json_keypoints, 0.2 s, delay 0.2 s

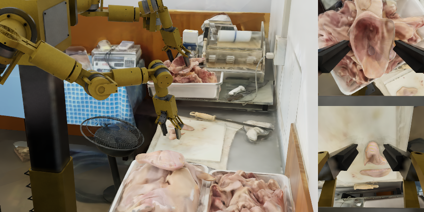R 503 48 31, 11 35 -93, -95 32 0, 55. L 474 470 217, 21 41 -89, 87 -49 -2, 89. Camera 779 -1714 940, -17 90 -40, 98 19 0
{"right": {"points": [489.0, 5.6, 142.9, 538.1, 35.8, 31.2, 467.3, 59.7, 31.5]}, "left": {"points": [449.4, 421.4, 323.8, 521.6, 443.2, 215.7, 426.4, 496.8, 218.1]}}

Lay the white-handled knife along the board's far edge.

{"right": {"points": [486.9, -3.2, 168.1, 537.2, 25.8, 56.2, 463.6, 49.7, 56.1]}, "left": {"points": [447.1, 418.1, 346.0, 520.6, 439.6, 238.2, 423.8, 493.8, 240.2]}}
